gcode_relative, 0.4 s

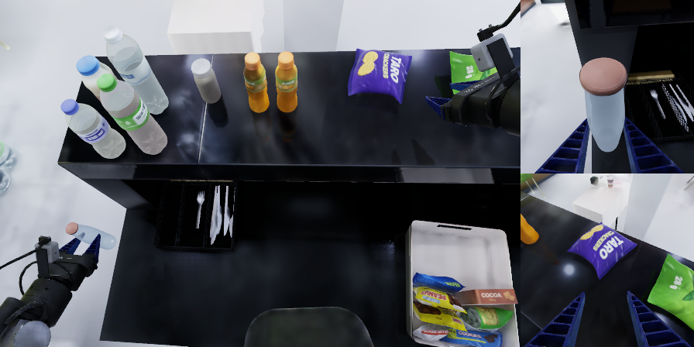R 525 -325 526, 71 34 -62, 43 -90 0, 56. L 357 503 255, 89 -13 -44, -15 -99 -1, 43. Camera 141 -10 1099, 39 7 -92, -4 -100 -9

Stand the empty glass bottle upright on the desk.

T1 G91 G1 X0.0 Y0.0 Z0.0 A0.0 B0.0 C0.0 S56.3
T2 G91 G1 X-19.6 Y-4.3 Z-42.7 A-0.2 B-0.1 C4.4 S26.3
